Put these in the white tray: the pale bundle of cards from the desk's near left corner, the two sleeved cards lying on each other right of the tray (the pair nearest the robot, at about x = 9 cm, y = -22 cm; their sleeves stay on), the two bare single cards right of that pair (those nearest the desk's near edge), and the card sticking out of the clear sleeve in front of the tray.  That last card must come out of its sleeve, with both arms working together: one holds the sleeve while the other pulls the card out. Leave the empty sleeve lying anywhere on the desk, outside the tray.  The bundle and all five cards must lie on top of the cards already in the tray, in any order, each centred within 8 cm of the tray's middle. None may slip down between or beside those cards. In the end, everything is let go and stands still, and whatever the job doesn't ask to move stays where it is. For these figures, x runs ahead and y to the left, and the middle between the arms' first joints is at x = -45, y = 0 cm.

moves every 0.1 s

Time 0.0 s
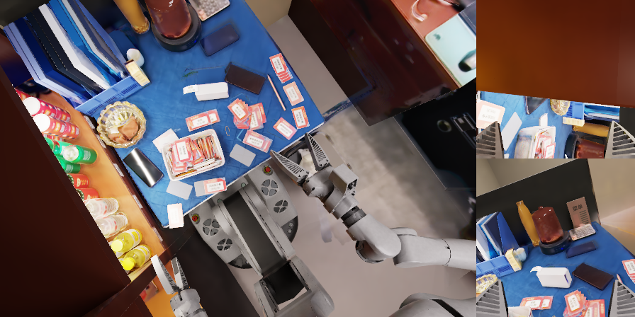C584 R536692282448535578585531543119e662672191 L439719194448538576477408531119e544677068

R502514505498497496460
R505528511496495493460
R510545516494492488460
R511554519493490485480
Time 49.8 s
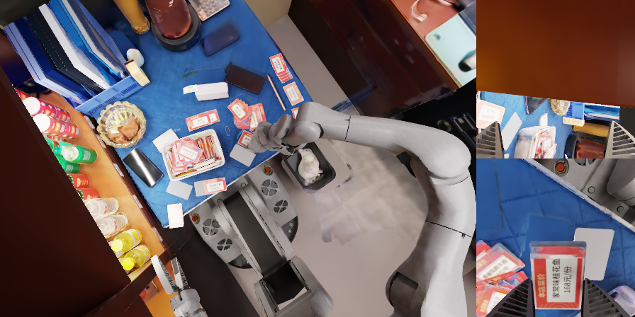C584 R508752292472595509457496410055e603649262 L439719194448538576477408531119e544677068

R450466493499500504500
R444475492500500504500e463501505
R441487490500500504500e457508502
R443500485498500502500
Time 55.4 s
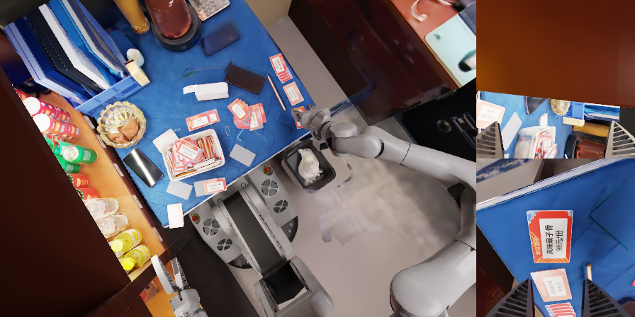C584 R561759326486585551403499475056e641661238 L439719194448538576477408531119e544677068

R514523480496499498500
R512520482496499498500e500498501
R507511490e498495504
R502503497e497494505
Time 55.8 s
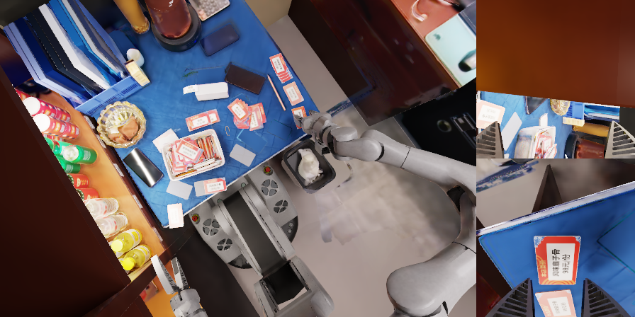C584 R564764321487587548403500474056e642663236 L439719194448538576477408531119e544677068

R501501498e496494506
R502502497e496494506
R501501498e496493506
Re496493506
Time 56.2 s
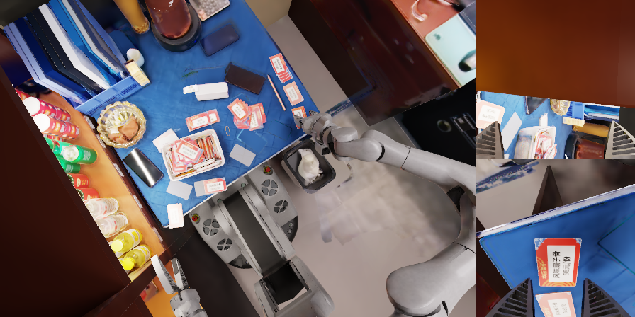C584 R565765321487587548403500474056e642663236 L439719194448538576477408531119e544677068

Re496493507
Re496493507
R500501501
R500502501
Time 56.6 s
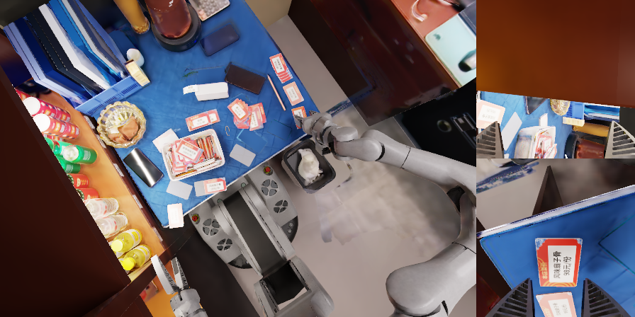C584 R565765321487587548403500474056e642663236 L439719194448538576477408531119e544677068

R499505502
R499508503
R500507502
R500506501
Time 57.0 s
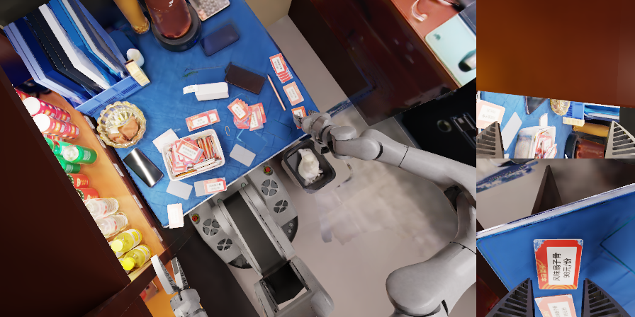C584 R564767322487587548403499474056e641665236 L439719194448538576477408531119e544677068

R500506501
R500506500
R500505499
R500503500e499508497
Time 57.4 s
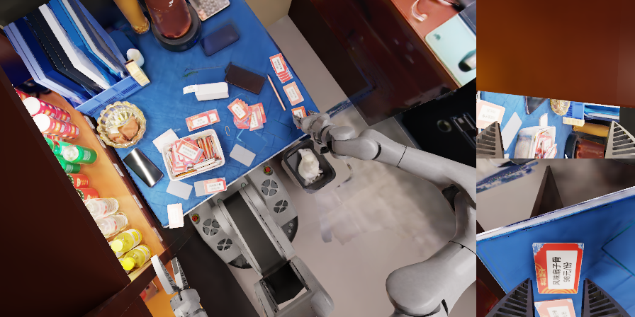C584 R564767323486587548403499474056e641666236 L439719194448538576477408531119e544677068

R500502501e499509497
R506512493
R504508495
R501502501
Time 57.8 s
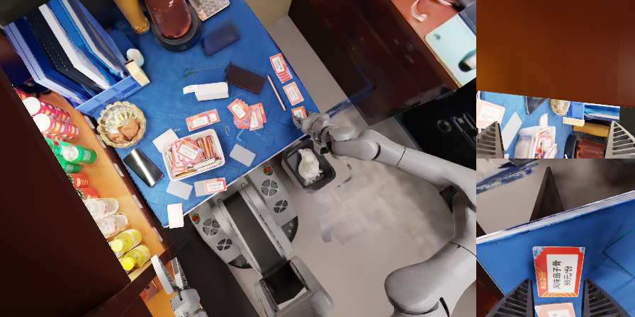C584 R565770322487587547403500474056e641668236 L439719194448538576477408531119e544677068

hold
R499501501
hold
R500501501
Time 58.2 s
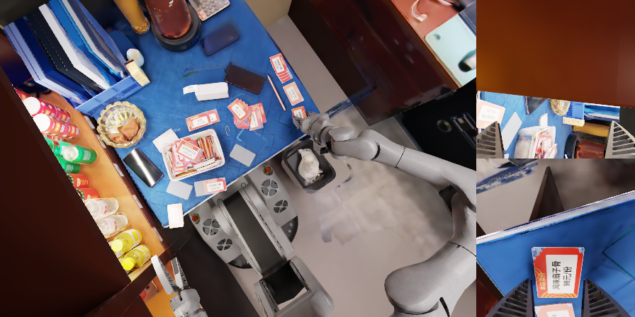C584 R564770322487587547404500474056e640668236 L439719194448538576477408531119e544677068

R500501502e499508497
R500502502e499510496
R504510494
R503507496
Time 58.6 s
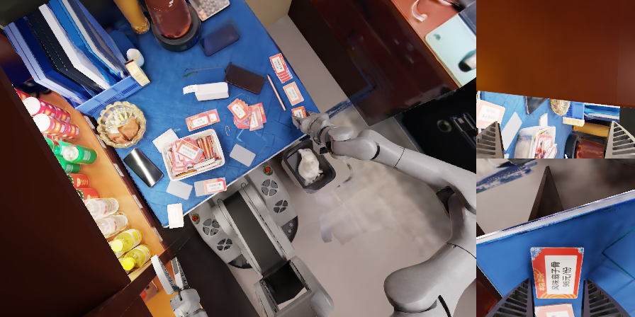C584 R564770322487587547403499474056e640671235 L439719194448538576477408531119e544677068

R501501501
R501501501
hold
Re499507497
Re499507497
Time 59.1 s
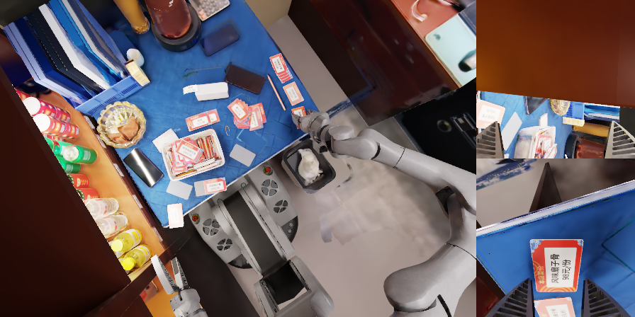C584 R564770323486587548403499474056e640671235 L439719194448538576477408531119e544677068

R503507495
hold
R500500500
hold
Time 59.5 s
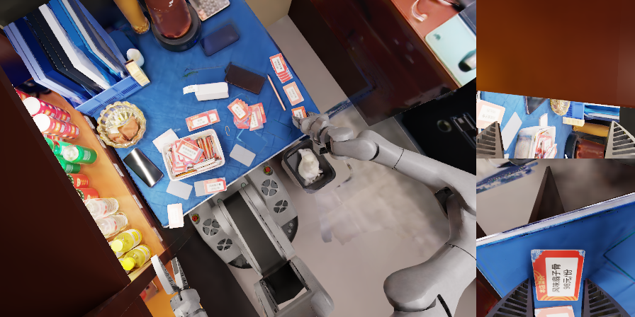C584 R564771322487587548403500474056e640672234 L439719194448538576477408531119e544677068

hold
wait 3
R500499500500500500495
R500499500500500500495
R499500500500500500495
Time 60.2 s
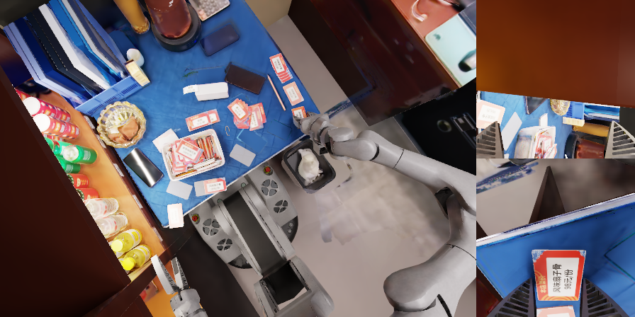C584 R564771322487587548403500474052e640672234 L439719194448538576477408531119e544677068

R499500500500500500495
R500499501500500500495
R500499501500500500495
R500500500500500500495
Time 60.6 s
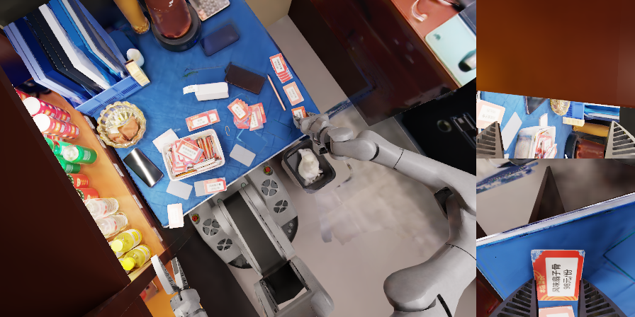C584 R564771322487587548403500474047e640672234 L439719194448538576477408531119e544677068

R500500500500500500495
R500499501500500500495
R500499501500500500495
R500499500500500500508
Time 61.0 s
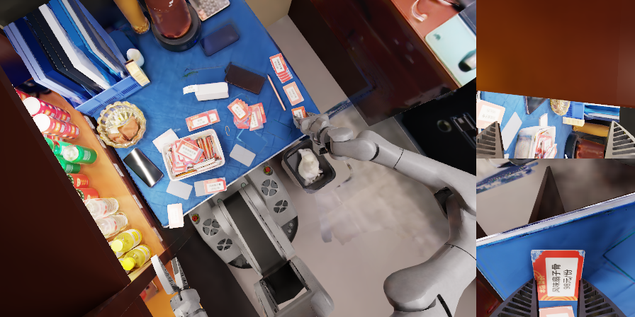C584 R564771322487587548403500474046e640672234 L439719194448538576477408531119e544677068

hold
hold
hold
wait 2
R500498501
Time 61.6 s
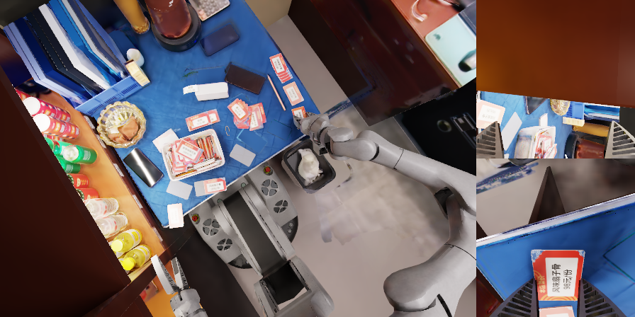C584 R564771321487587547403500474046e640672234 L439719194448538576477408531119e544677068

R500497501
R500496501
R500496501
R499497501e499506497
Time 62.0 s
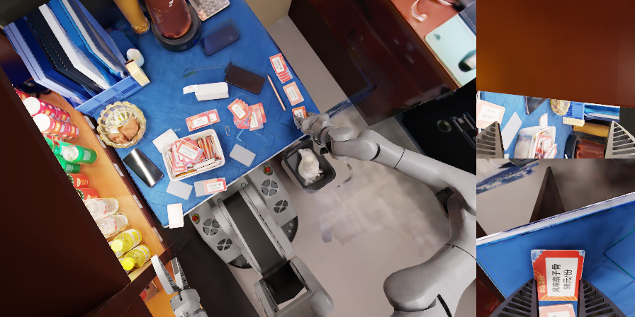C584 R564769322487587548403500474046e640672234 L439719194448538576477408531119e544677068

R499499500e499507497
R502506496
R502503499
hold
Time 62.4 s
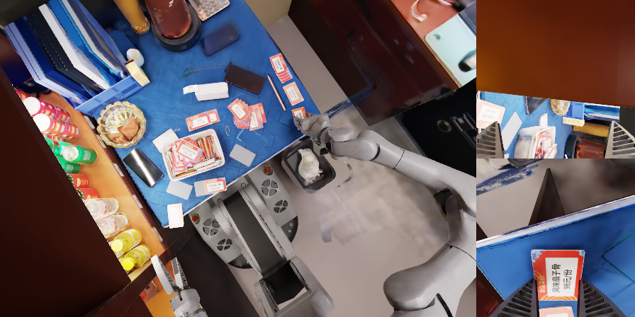C584 R564770321487587547404500474046e640673233 L439719194448538576477408531119e544677068

R500498503
R499498502
R499498502
hold
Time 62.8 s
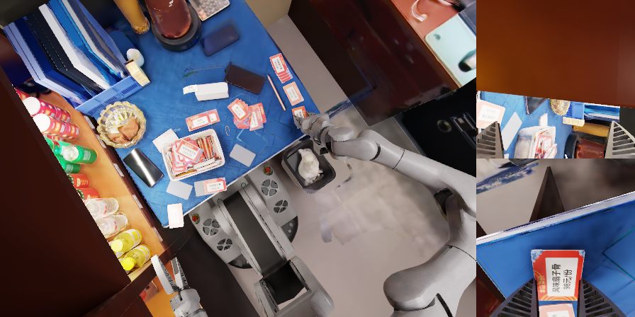C584 R564770321487587547403500474046e640673233 L439719194448538576477408531119e544677068

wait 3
R498489499
R495478498
R475477490500497501500
R455480484500494502500
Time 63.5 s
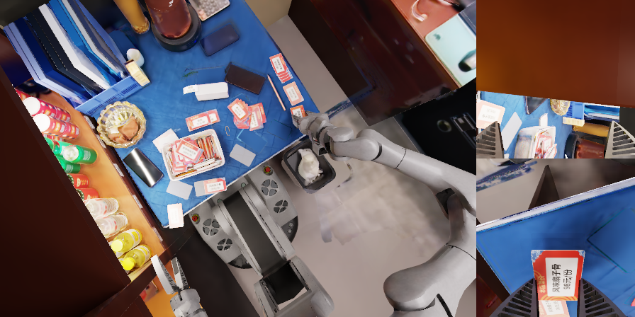C584 R559763320486587548404500472046e638673235 L439719194448538576477408531119e544677068

R441481479499493503500e474533504
R437481478499493504500e468535505
R435485474498493504500
R436482477499493504500
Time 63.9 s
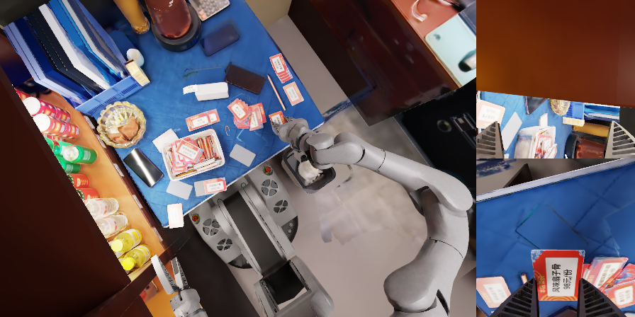C584 R536756312479587545407496464046e627684237 L439719194448538576477408531119e544677068

R435479479500492504500
R436479479500492504500
R435478478499493504500e463503517
R436478479499493504500e463498518
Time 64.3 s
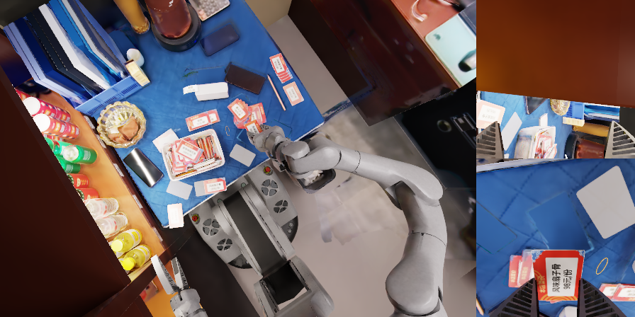C584 R512750302471586541411492455046e612689242 L439719194448538576477408531119e544677068

R437474486501494504500
R436479483501494504500
R435486478500493504500
R436489478500493503500e460492512
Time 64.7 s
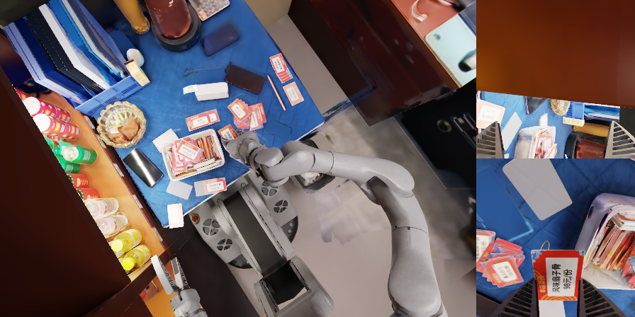C584 R488745294464585538416489447046e595690246 L439719194448538576477408531119e544677068

R436490479500494503500e460488512
R435483485500495505500
R438487482500494504500
R441491480500494503500
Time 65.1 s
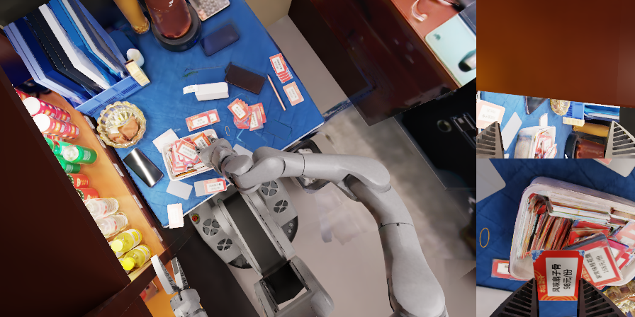C584 R464742287458584535421485441046e580687248 L439719194448538576477408531119e544677068

R454500483500495502500e470490502
R467508487500496502500e481491502
R481510498
R490516499
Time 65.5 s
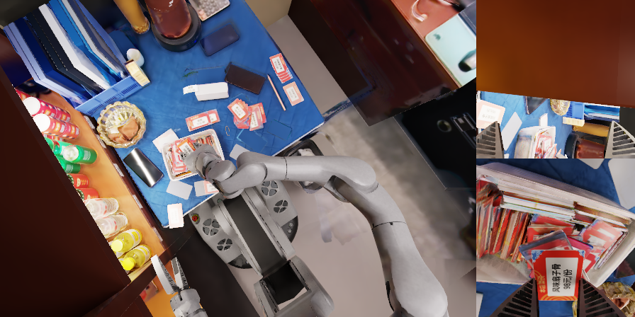C584 R452746283454582534424483438046e572685247 L439719194448538576477408531119e544677068

R496512498
R500506497
R500502498
R500502498
R501502498
R501502499
R501502499
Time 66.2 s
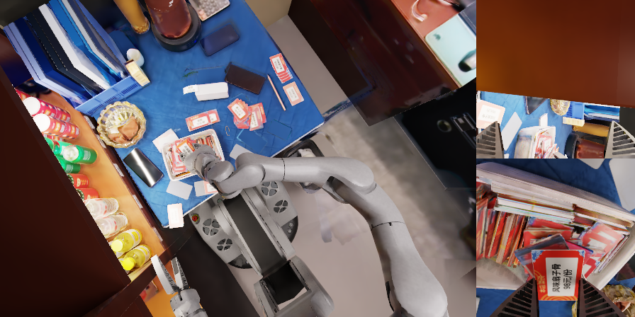C584 R451747283454582534424483438046e572686247 L439719194448538576477408531119e543677068

hold
hold
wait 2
R500500499500500500514 L502504505500501500460
R500500499500500500512 L504509510499501500460
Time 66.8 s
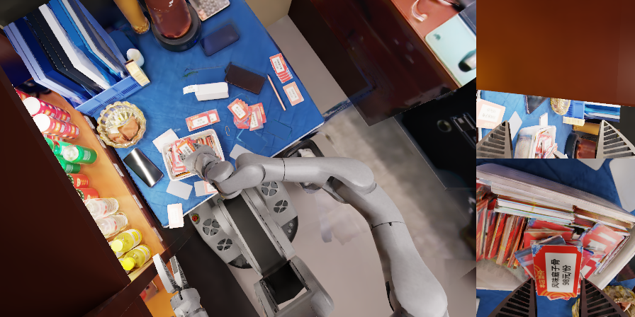C584 R452748283454582534424483438053e572686247 L439720195448539576477408531086e542678068

R500500500500500500507 L507515518498502499460e478515494
L508519522498503499460e470520492
R504487497e504490508 L509522525497504500460
R508474493e507486512 L510523527497504500465
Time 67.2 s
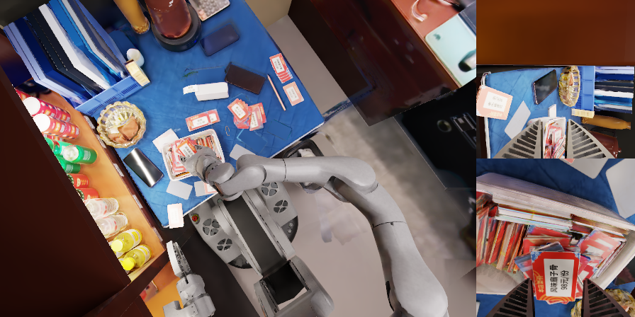C584 R453746280455583533424483438056e573685248 L444728204452542577477409535018e534685068

R514473492493513500500 L509523529498504499480e473526507
R521483485485525499500 L509524529498504499500e470526507
R525497475479532499500 L509524528497504500506
R526493484480537499500e503446530 L509523529497504500505
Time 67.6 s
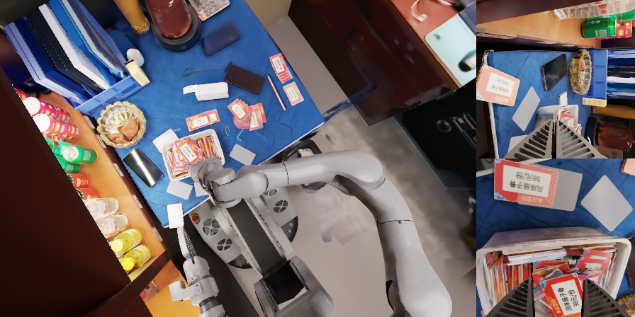C584 R463745270469592524407476471056e574677253 L448738215457546578478411540001e526695073

R526488490480540499500e498453523 L509522529497505500505
R525489487479541499500 L509523529497506500505e475522517
R524493484479539499500 L511523530496508500505e472522517
R527500479478537499500 L510523529496508500505
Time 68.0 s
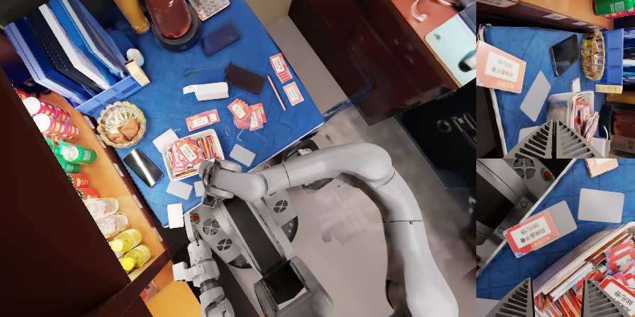C584 R474743262480598507408479533056e575667258 L452748226464550579481414547001e518704080

R526502479478537499500 L512521531496508499505
R528508477477538498500e511507499 L512523532496509499505
R524519479479537502500e524520495 L511520530497508500505
R518525488483538507500 L510519528497508500505
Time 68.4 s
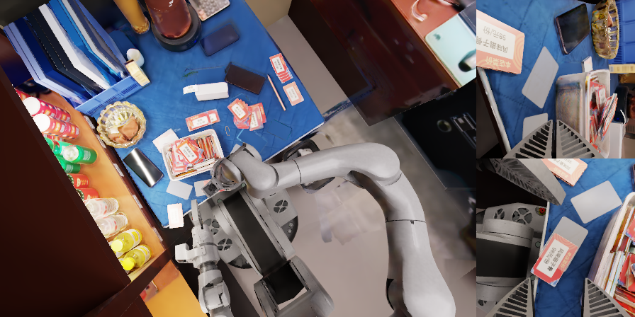C584 R481746255475596489440494579056e581673256 L457758237473555579486417553001e510710089

R516541490487535511500 L509516523497507500505
R515553490490533512500 L507513521497506500505
R515549486491525509500e536558452 L507510516498504499505
R514542482492518506500e526541457 L505508513499503499505
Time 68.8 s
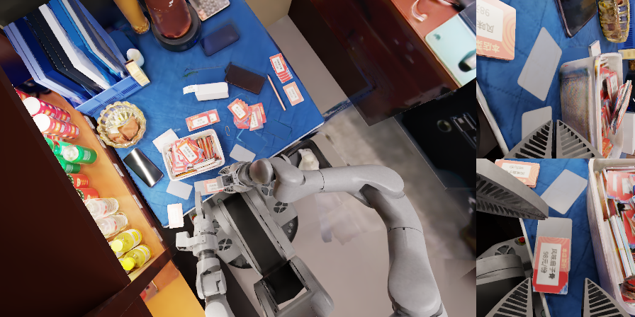C584 R484760255454589493479497598056e595695241 L459763244479558579489419557001e505714095

R507522490496509503500 L504504507500502500505
R505511490497502500500 L503501503500501500505
R500501498 L502500502500501500505
R499498500 L501500501500501500505
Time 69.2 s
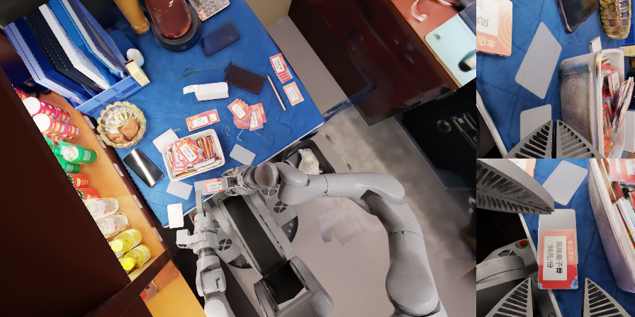C584 R486764252453588492483500599056e598700236 L460763245480558579490419557001e504714096

R498498500 L501500501500501500505
R498498500 L501501500500500500505
L500501500500500500505
L500500500500500500505
L500500500500500500505
L500500500500500500505
R498501501 L500500500500500500505
R497502500 L500500500500500500505
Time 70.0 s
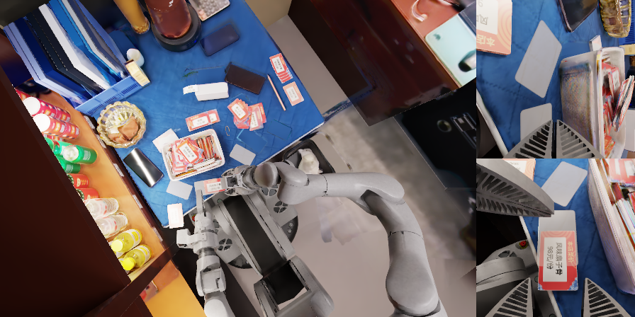C584 R485764252453588492484500599056e598700236 L460764246480558579490419557001e504714096

R496502500 L500500500500500500505
R496502500 L500500500500500500505
R495502501 L500500500500500500505
R496502501 L500500500500500500505
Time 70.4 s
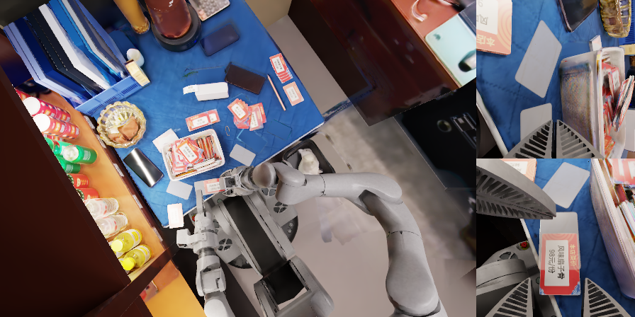C584 R484765251453588491483501599056e597700236 L460764246480558579490419557001e504714096

R496502502 L500500500500500500505
R496502502e498496505 L500500500500500500505
R496503502e498496505 L500500500500500500505
R496502504 L500500500500500500505
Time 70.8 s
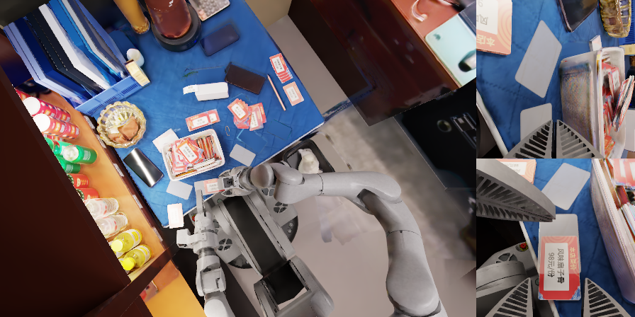C584 R482766251453588492483500599056e596699237 L460764246480558579490419557001e504714096

R496502501 L500500500500500500505
R496502500 L500500500500500500505
R496503501 L500500500500500500505
R497502501 L500500500500500500505
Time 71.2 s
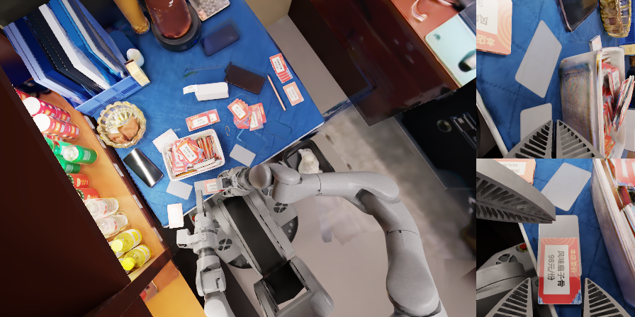C584 R481767251453588491483501599056e595699237 L460764246480558579490419557001e504714096

R497502501 L500500500500500500505
R497504502e499496505 L500501501500500500505
R498504502e500495505 L499501501500500500505
R499501505 L499502502500500500505
